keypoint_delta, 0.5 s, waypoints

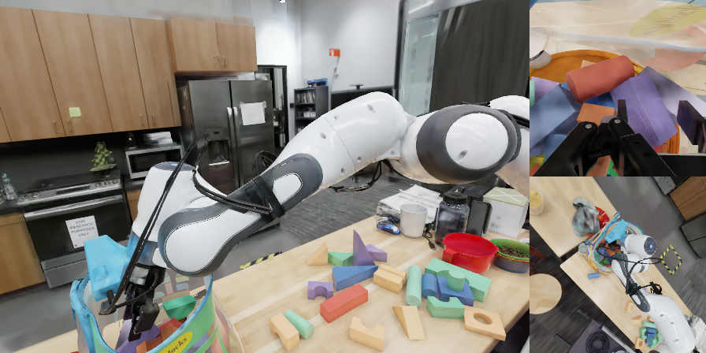R -298 410 408, -39 92 -9, -58 -17 79, 52. Camera 585, -2 28 96, 100 7 0

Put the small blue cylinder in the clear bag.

R519454504497500503501501496
